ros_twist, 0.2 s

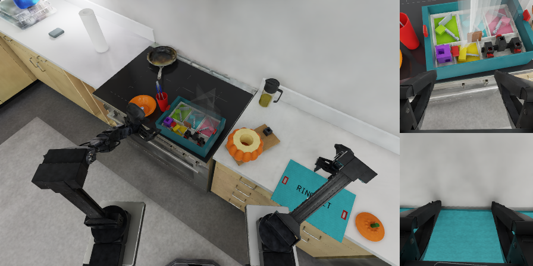R 322 -656 10, 12 -7 -99, -52 -85 0, 67. L 427 208 250, 61 -51 -60, -64 -77 0, 78. Camera -99 -23 1082, 51 2 -86, 5 -100 1

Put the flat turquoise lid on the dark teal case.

right_twist: {linear: {x: 0.005, y: -0.002, z: 0.064}, angular: {x: 0.01, y: 0.01, z: 0.01}}
right_gripper: {position: 0.068}
left_twist: {linear: {x: 0.000, y: 0.000, z: 0.000}, angular: {x: 0.00, y: 0.00, z: 0.00}}
left_gripper: {position: 0.078}
